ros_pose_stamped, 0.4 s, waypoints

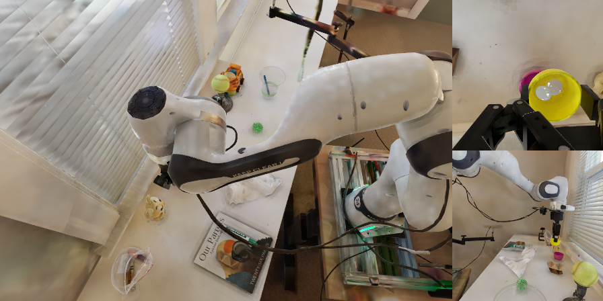R 642 8 114, 1 -2 -100, 36 93 -2, 59. Camera 486 267 799, 3 -45 -89, -100 -8 1
pose: {position: {x: 0.6424, y: 0.0079, z: 0.1143}, orientation: {x: 0.183, y: 0.983, z: -0.010, w: 0.008}}
gripper: {position: 0.0586}

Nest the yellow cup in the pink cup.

pose: {position: {x: 0.6583, y: -0.0098, z: 0.0952}, orientation: {x: 0.172, y: 0.985, z: 0.003, w: -0.003}}
gripper: {position: 0.0189}
